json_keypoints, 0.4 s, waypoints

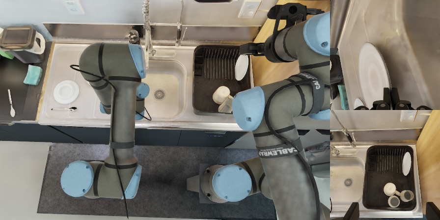R 380 -315 598, 46 1 -89, 0 -100 -1, 88. L 543 309 26, 42 71 -56, -29 -48 -83, 6. Camera -13 -42 1204, 31 2 -95, 3 -100 -1
{"right": {"points": [325.0, -315.8, 704.5, 380.1, -260.7, 598.6, 379.8, -368.3, 597.1]}, "left": {"points": [492.2, 223.0, 93.8, 538.9, 302.3, 15.6, 546.3, 314.8, 36.9]}}

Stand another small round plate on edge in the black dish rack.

{"left": {"points": [491.6, 223.1, 113.5, 539.1, 303.7, 37.7, 544.8, 313.4, 54.2]}}
